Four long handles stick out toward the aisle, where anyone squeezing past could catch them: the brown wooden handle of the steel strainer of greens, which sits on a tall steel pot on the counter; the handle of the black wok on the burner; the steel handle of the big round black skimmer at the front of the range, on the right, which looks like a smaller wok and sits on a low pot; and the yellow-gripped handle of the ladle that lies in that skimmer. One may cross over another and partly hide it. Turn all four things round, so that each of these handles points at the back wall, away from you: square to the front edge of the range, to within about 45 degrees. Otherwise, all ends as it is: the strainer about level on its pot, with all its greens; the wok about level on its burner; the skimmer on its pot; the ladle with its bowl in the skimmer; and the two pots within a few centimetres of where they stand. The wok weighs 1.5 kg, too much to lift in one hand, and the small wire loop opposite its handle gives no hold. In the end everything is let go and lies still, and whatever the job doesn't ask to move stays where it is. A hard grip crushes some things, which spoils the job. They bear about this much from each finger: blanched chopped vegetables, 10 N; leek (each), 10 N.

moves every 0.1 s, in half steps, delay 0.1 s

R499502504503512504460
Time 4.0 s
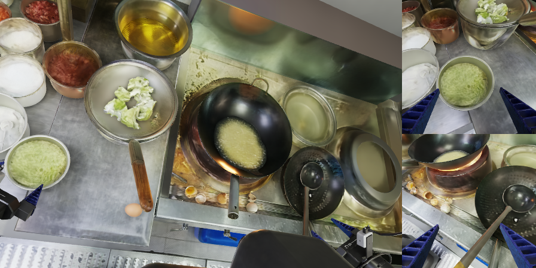C561 R686696270466558574591501541104e669617179 L458695294537557573589501454104e451644181

R498506509504526509460
R492510514507542517460
R489514516508554523470
R483514515509556529482
R483514517510554531493
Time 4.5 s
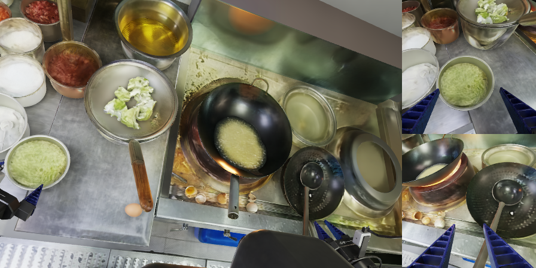C561 R686698274487550585599512508046e664620171 L458695294537557573589501454104e451644181

R483514519510552533500
R484512521512552534500
R484512521512552534500
R484512521513550536500
R482512524513550538500
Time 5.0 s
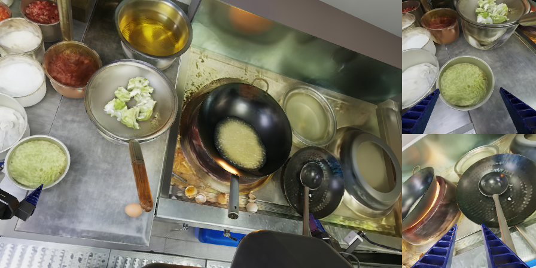C561 R684702278517543589584541464042e655632163 L458695294537557573589501454104e451644181

R484512523511550539500
R482510524512548541500
R484512523514548540500
R484512525514548540500
R482512526512546541500
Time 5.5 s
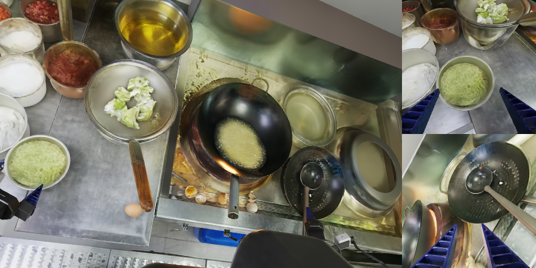C561 R682706282542545579541569440042e645653164 L458695294537557573589501454104e451644181

R481510528512546541500
R483512528510548541500
R483512530509548539500
R483512530509548539500
R481514530507550537500
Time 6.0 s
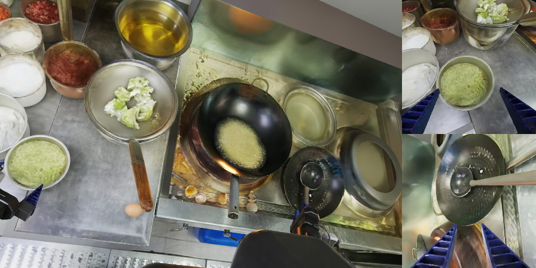C561 R679711287555557561485578440042e634676178 L458695294537557573589501454104e451644181

R481514532507552535500
R478518535504554532500
R478522535502554530500e497530625
R475522539502556522500e503514624
R483522538498558513500
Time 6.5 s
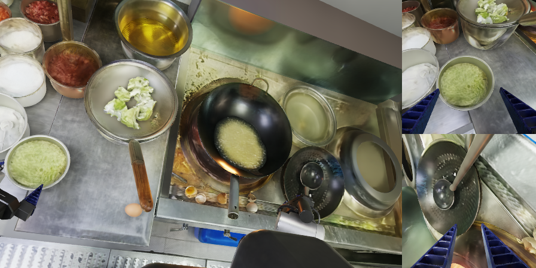C561 R675716294560573533437569463042e627689207 L458695294537557573589501454104e451644181

R474522535499546508500
R481518528498534502500
R490512514498516500500e500494535
R495504507e510496510
hold
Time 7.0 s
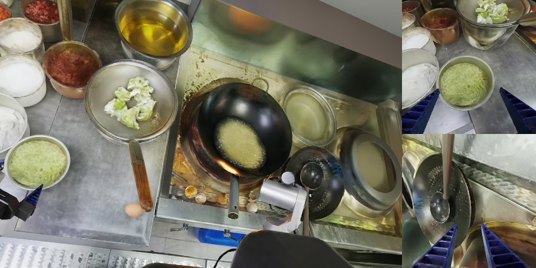C561 R671719300564575513426566485042e623690227 L458695294537557573589501454104e451644181

hold
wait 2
R511524502
R525548505502502500500
R537556503
R543552502e537492489
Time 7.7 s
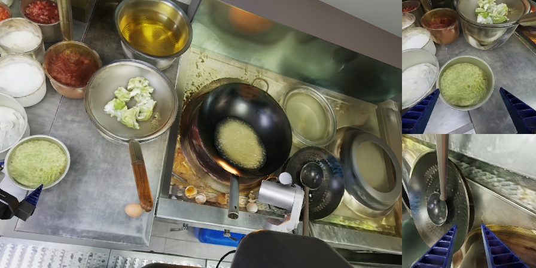C561 R674725301565575514426566485042e624690226 L458695294537557573589501454104e451644181

R535538504e541490492
R527526501
R511514502500500498460
R504504501500500498460
R502500502500500500472
